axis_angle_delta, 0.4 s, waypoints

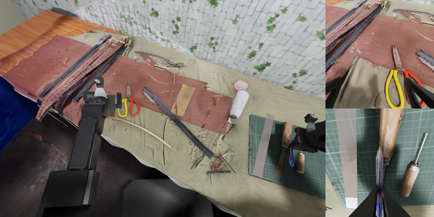R 371 -509 75, 0 2 -100, -40 -92 -2, 8. L 598 270 135, 82 9 -56, 2 -99 -13, 99. Base. Camera 216 25 665, 50 0 -86, -2 -100 0

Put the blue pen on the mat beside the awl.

right position: -4.5 -10.7 -0.7; rotation: -0.06 -0.01 -1.00 4.2; gripper: 0.0
base: 0.0 0.0 0.0
